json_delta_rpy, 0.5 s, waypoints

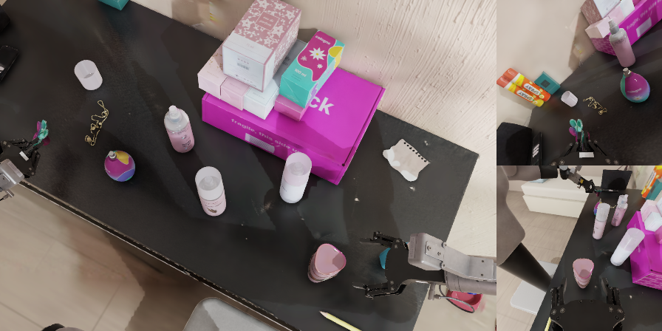R 341 -82 184, -20 79 -57, 97 24 -1, 70. L 279 618 90, 91 1 -42, -26 -76 -59, 4. Camera 120 31 1030, 32 17 -93, 46 -89 0

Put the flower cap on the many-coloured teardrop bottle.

{"right": {"position": {"x": 0.0, "y": 0.0, "z": -0.1}, "rotation": {"roll": 0.1, "pitch": 0.0, "yaw": 0.0}}, "left": {"position": {"x": 24.0, "y": -118.6, "z": 63.4}, "rotation": {"roll": -0.6, "pitch": 0.0, "yaw": -10.3}, "grip": 0.00}}
